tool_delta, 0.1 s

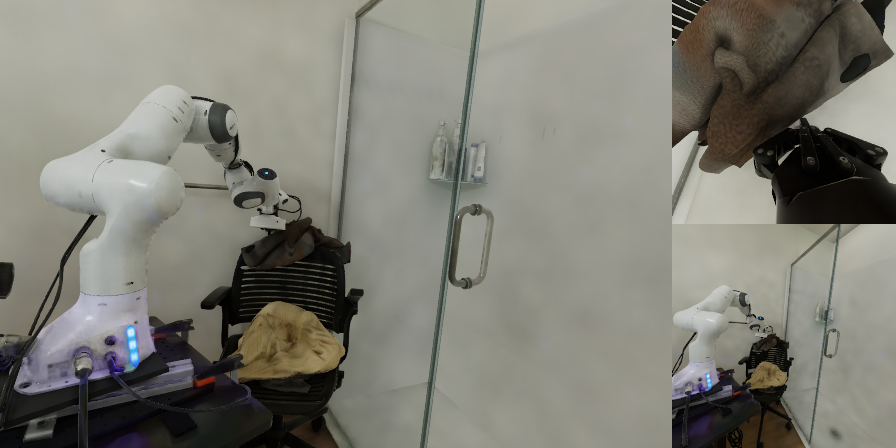R -272 244 1480, -6 73 68, -100 -1 -8, 0. Camera 518, 1 12 99, 100 -7 0

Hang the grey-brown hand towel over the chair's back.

R509497502502498500501
